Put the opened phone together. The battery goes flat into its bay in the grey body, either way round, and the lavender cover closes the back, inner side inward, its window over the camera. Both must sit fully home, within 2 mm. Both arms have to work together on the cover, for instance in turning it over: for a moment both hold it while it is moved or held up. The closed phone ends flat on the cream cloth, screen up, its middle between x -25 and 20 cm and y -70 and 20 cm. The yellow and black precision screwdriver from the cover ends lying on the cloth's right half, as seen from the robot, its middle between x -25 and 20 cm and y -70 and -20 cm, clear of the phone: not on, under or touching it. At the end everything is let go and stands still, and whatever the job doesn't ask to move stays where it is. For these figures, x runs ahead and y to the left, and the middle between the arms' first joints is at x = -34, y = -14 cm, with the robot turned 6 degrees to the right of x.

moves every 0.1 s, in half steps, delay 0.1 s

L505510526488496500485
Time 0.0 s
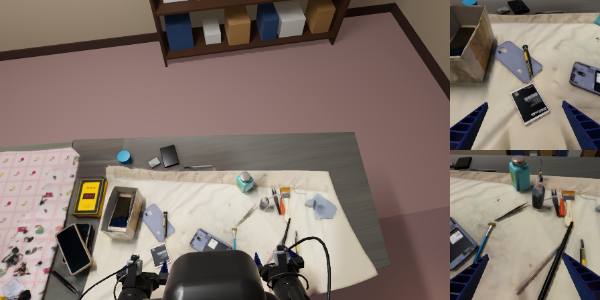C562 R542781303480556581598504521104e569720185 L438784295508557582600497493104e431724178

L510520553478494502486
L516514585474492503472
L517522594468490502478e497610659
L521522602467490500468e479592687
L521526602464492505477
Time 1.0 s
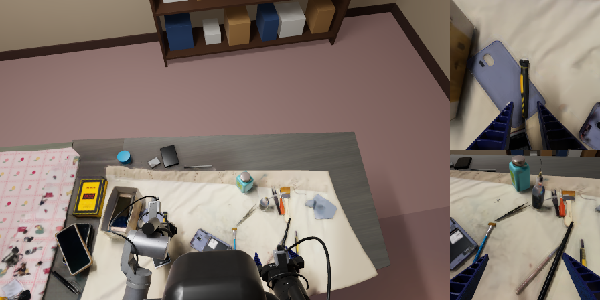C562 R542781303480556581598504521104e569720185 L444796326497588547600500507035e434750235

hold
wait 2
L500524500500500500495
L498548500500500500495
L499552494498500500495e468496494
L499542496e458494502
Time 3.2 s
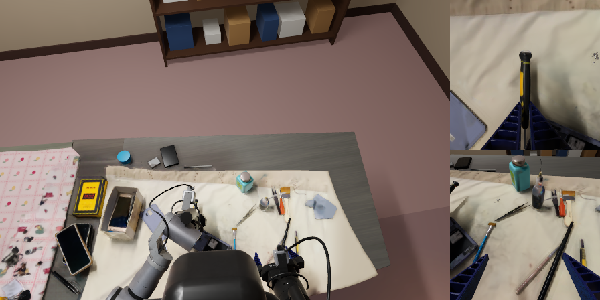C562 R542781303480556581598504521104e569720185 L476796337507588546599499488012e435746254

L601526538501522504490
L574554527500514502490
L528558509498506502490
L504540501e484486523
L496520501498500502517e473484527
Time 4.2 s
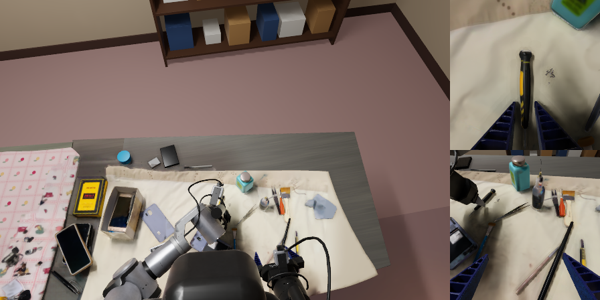C562 R542781303480556581598504521104e569720185 L496806344513588545597499475028e441739270

hold
hold
L493466495
L488432490498496500500
L450444462494480499513
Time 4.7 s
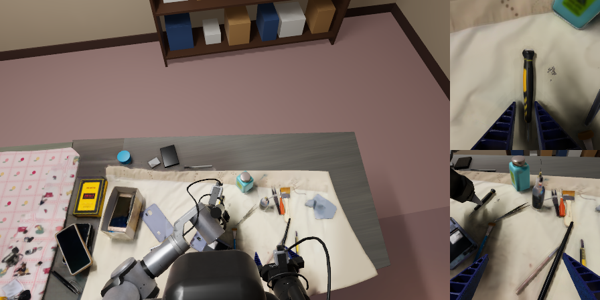C562 R542781303480556581598504521104e569720185 L494800342511589544597500476028e436739269

L410472431487468498513e427508477
L390498412481464497518e416510463
L395500416484466499513
L393504414481464497518
L393504414481464497513
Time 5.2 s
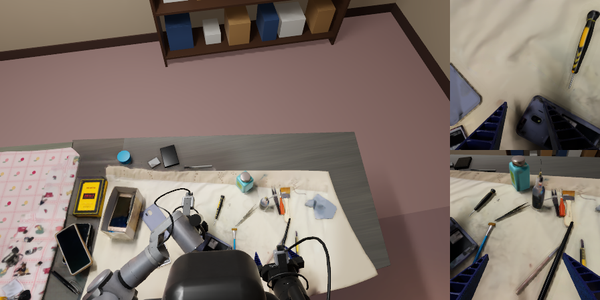C562 R542781303480556581598504521104e569720185 L467798322500595532600498508058e421741259

L393504414483464497518
L393504414483464497512
L410504431486470499512e437482455
L431502448488476500507e442476470
L465500474494490501500
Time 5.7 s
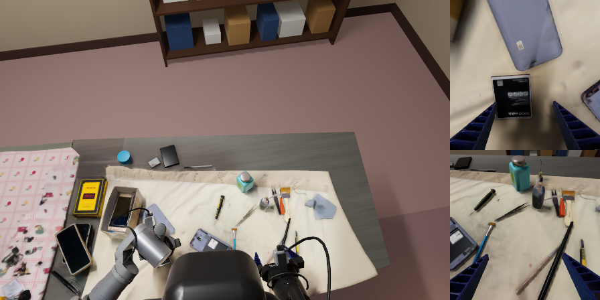C562 R542781303480556581598504521104e569720185 L444799304494598518594499535080e407741246

L490500492
hold
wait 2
L502520500500500500495
L502540498500500500495
L501540492
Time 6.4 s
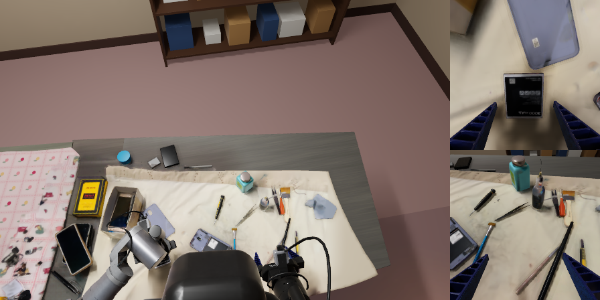C562 R542781303480556581598504521104e569720185 L441803302493598517593500538077e404739244

L501530494e488492502
L500516498500500500473e483488509
L498506500500500502473
L500502500500500500486
L500502500500500500489
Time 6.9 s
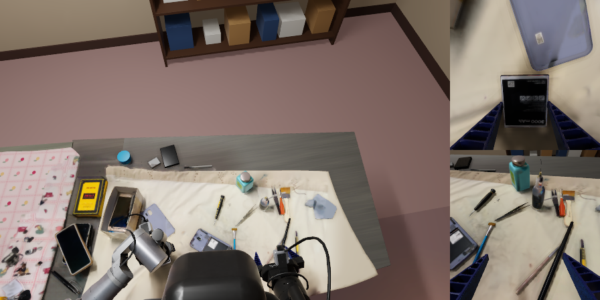C562 R542781303480556581598504521104e569720185 L441806301493598516593500538062e404739245

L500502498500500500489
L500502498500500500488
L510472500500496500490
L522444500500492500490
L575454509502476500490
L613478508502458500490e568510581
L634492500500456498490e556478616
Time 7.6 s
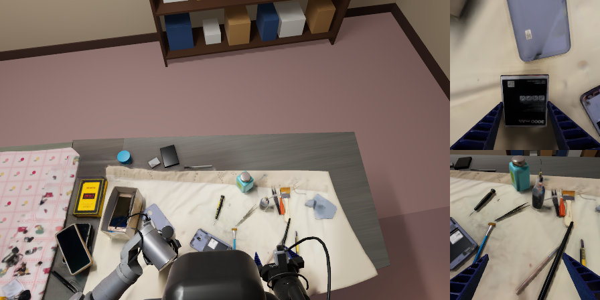C562 R542781303480556581598504521104e569720185 L456799301491599514582499557059e413740253

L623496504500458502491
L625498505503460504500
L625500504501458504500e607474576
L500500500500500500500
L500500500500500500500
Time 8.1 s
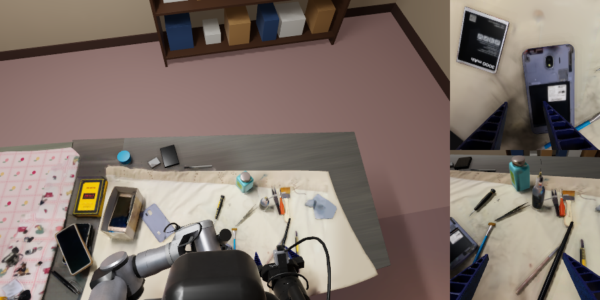C562 R542781303480556581598504521104e569720185 L481798301487599511561500579050e431736273

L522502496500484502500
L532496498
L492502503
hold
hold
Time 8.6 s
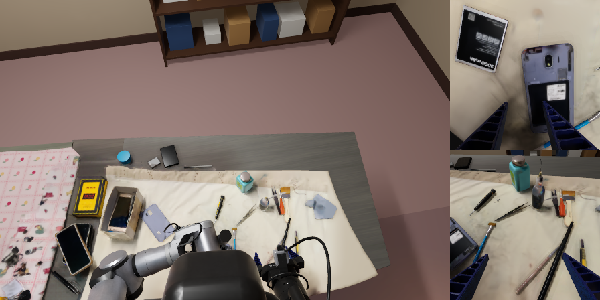C562 R542781303480556581598504521104e569720185 L483798301486599510558499581050e428734274

hold
L469500500498510502509
L441500499498522502509
L410500496500532500520
L391500496500538500516e374448491
L408500495500530500516e395442495
L433498500502524500509
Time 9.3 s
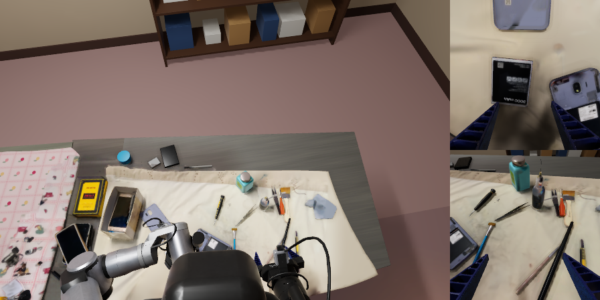C562 R542781303480556581598504521104e569720185 L460799301488598513577501563078e409728272

L469500498500514500500
L493500495
L506498497
L504498499
hold
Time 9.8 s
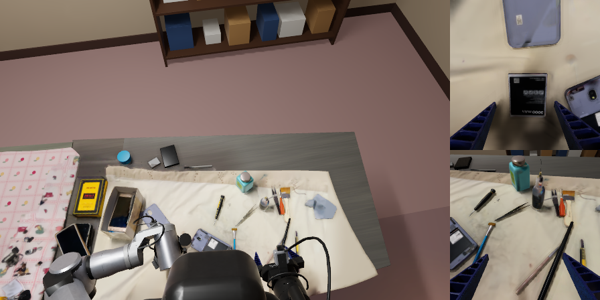C562 R542781303480556581598504521104e569720185 L456799301488598514581501559082e402724270

hold
L504522499500500498494
L506542497500502500494
L499544494
L499534496
L498518498
L500506498
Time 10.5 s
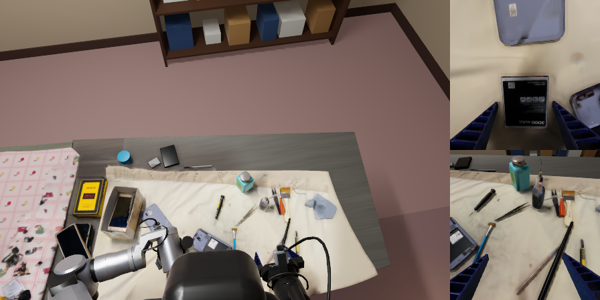C562 R542781303480556581598504521104e569720185 L456806300489598514582501558076e403726269

L500502500500500500474
L498502500500500500474
L498502500500498500487e495490507
L498502500500498500489e495490507
L498502498500500500489
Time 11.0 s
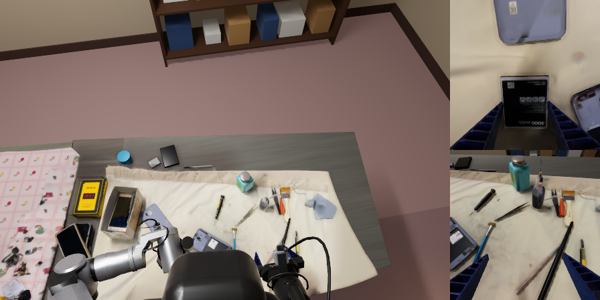C562 R542781303480556581598504521104e569720185 L457807300489598514581501558062e404726270

L498502498500500500489
hold
L508474499500496500490
L516448499500494500490
L567454510502478500490
L608474513502462500490
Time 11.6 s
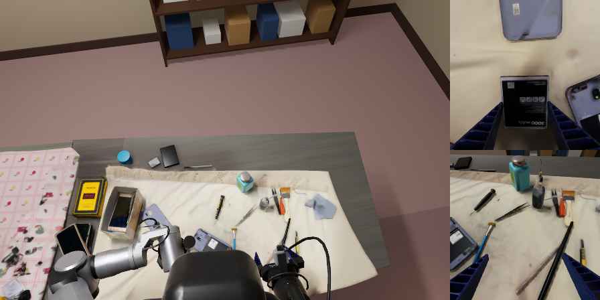C562 R542781303480556581598504521104e569720185 L460801300487598513578502562062e407725272

L624488512502458500490e620514547
L614496514502456502490e619502541
L589500508502468502490
L564500507500476502490
L530500507500486502490
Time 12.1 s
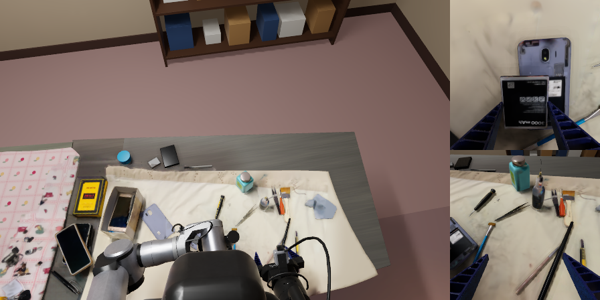C562 R542781303480556581598504521104e569720185 L488799301484598509552501585062e433729281

L509498506e504486513
L499500504e494486513
L497500505
hold
hold
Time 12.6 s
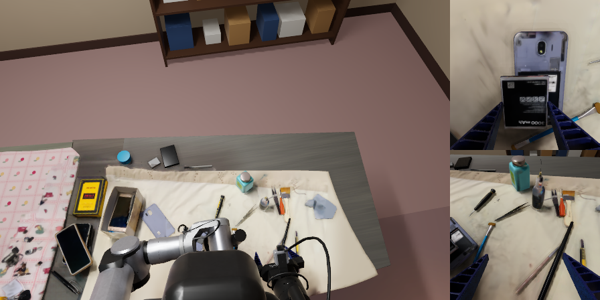C562 R542781303480556581598504521104e569720185 L490799302483598508549501587062e438728282

hold
hold
L510506519
L517514538
L511520526
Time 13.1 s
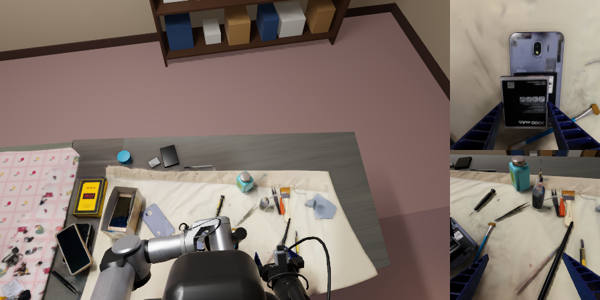C562 R542781303480556581598504521104e569720185 L491800304483598509549501587062e438727283

L504524509e503480518
L500522500e499476518
L493514507
L498508502500500500514
L498502500500500500509
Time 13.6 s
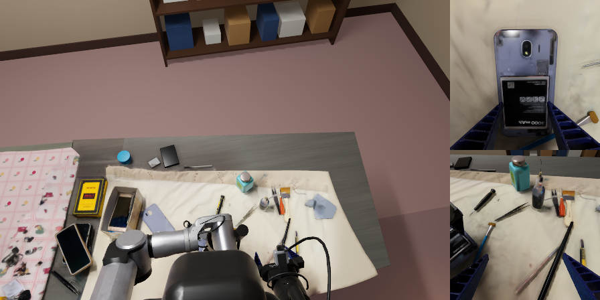C562 R542781303480556581598504521104e569720185 L493805307483598508549501587065e440724286

Le498486511
Le500486510
hold
hold
hold
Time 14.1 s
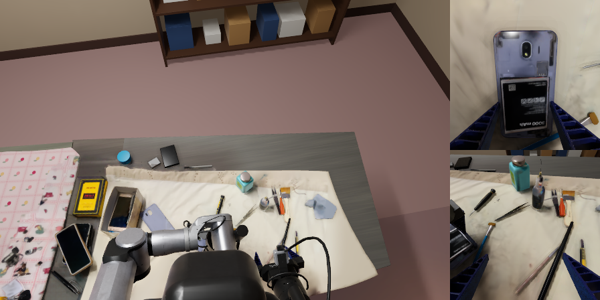C562 R542781303480556581598504521104e569720185 L492805307483598509549501587071e440722287

L500490498
L500478498
L500484502500500500473
L503494504500500500473e501478516
L500508502500500500486e503480514
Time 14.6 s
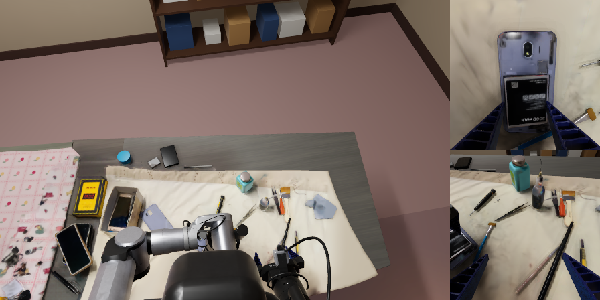C562 R542781303480556581598504521104e569720185 L493802306483598507549502587046e440721288

L497518507
L496518503
L498514500
L500506500
L500506500
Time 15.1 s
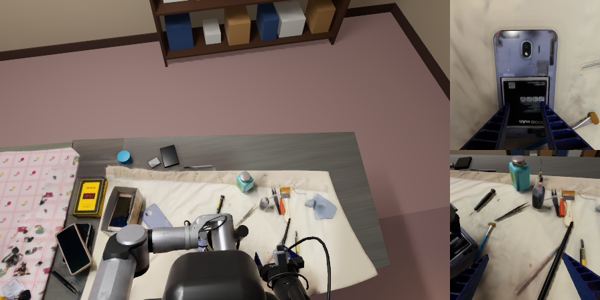C562 R542781303480556581598504521104e569720185 L492805307483598508549501587044e440719289

L500506500
L500504500
L500504500
L500506500
L500506500
L500504500
L488472502502502500500
L479438506502504502500
L434448528505514503517
L393480546507522505517
L365500549508524509523
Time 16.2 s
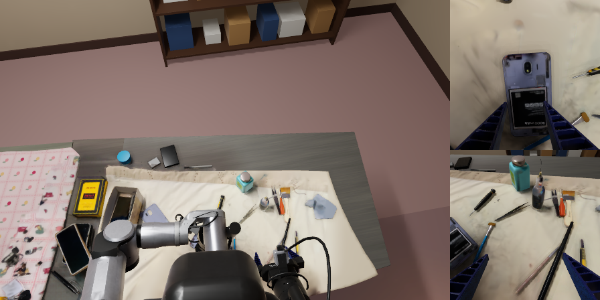C562 R542781303480556581598504521104e569720185 L478797313481597513557500582060e428714290

L371506542508526509516
L369508542508524509522
L369508542506524509515
L393506536505518507516
L418506527505512505510
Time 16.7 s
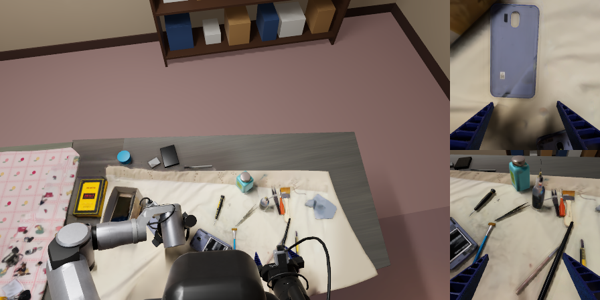C562 R542781303480556581598504521104e569720185 L445798325477594524574500567093e406707286

L459504512503508504505
L488502500e493506493
L504500497e499508496
hold
hold
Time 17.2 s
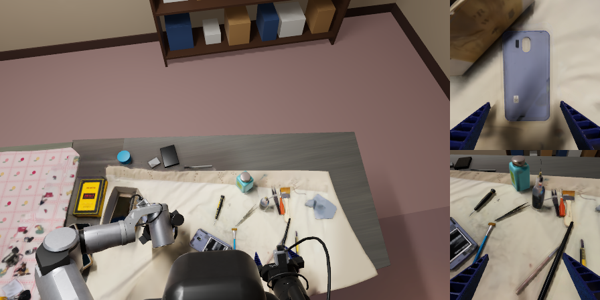C562 R542781303480556581598504521104e569720185 L440799326477594526576501565098e401706283

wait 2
L504522501500500498494
L506544501499500496494
L497546494
L495534497
L496518499
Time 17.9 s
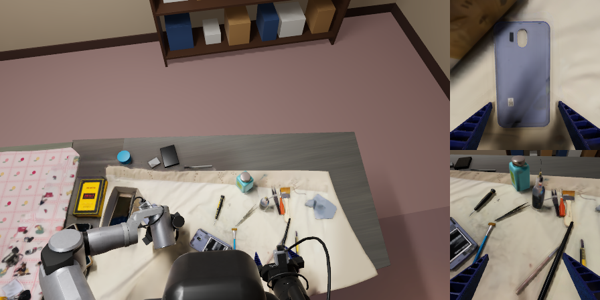C562 R542781303480556581598504521104e569720185 L441806326479594526576499565093e402709283

L496508499
L496504499500500500474
L496502499500500500474
L496502499498500500486
L498502498498500500488
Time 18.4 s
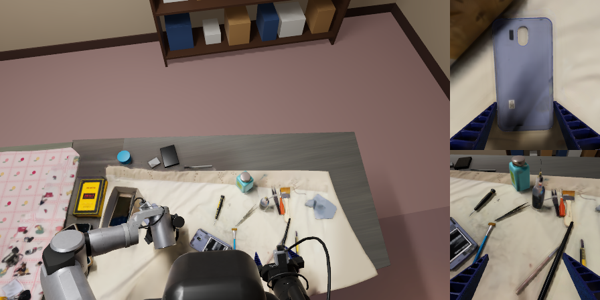C562 R542781303480556581598504521104e569720185 L441807326479594526577499564079e403710282

L498502498500500500488
L498502498500500500488
hold
hold
R468496516490496514490 L502478498
R436492530479490528490 L504454497500502500490
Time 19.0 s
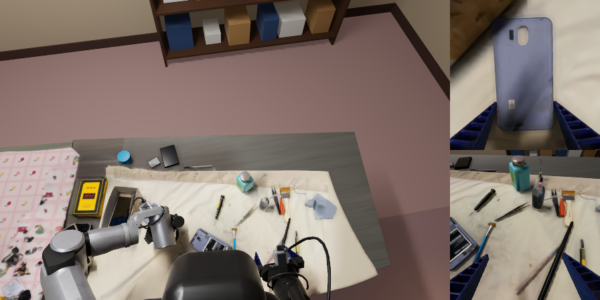C562 R541782303479557579597507521102e570721189 L441806326479594526576500565079e402709282

R404478554475484539479 L529424501508518488490
R386476564468482547484 L548410495511532480490
R382474568466480549477 L559420489512540475490
R385476570466480549484 L565432488513542473490e453472464
R387480570464482549477 L562440485514542475490e456480461
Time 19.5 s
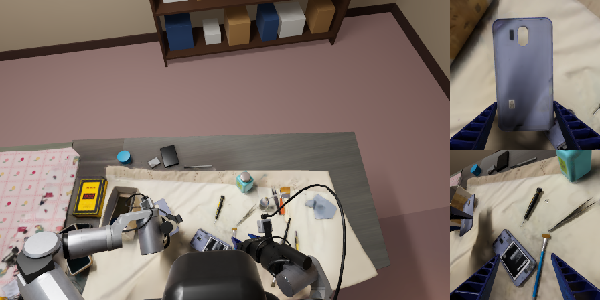C562 R509777317439560551578558525065e578739224 L451787323503594535590482541079e392699278

R386482568464482549484 L560442485514540475490
R384484568464482549477 L547454489511530480490
R384486564462482550484 L533466492507522484490
R406488552467486541483 L518482497505512493490
R428492542473490531490 L504492501
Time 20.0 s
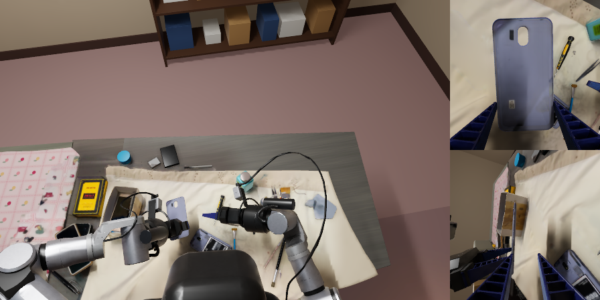C562 R482772331411539524543589513033e569744256 L461778320526589539593466516079e385694272

R466500523486496515495 L502496502
R491502508e503494514 L502496502
Re513496504 L502496502
L503496504
L503496504
